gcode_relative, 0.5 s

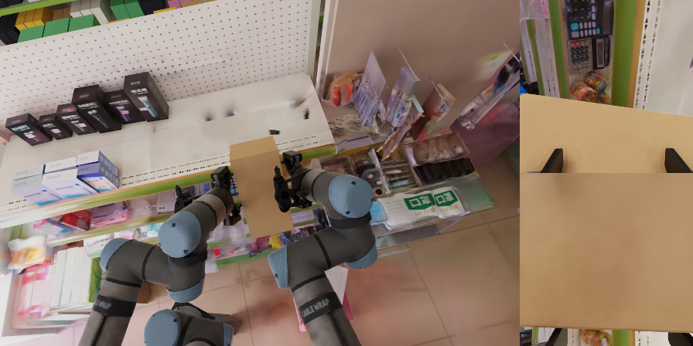R 518 129 116, 30 58 -76, 63 48 61, 88. L 432 241 113, 67 7 -74, 63 49 61, 88. Camera 190 -21 868, 37 26 -89, 43 -90 -9

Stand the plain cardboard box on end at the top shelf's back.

T1 G91 G1 X6.3 Y17.2 Z23.0 A0.7 B-0.9 C0.3 S87.6
T2 G91 G1 X6.4 Y16.9 Z23.3 A0.9 B-1.1 C0.1 S87.6
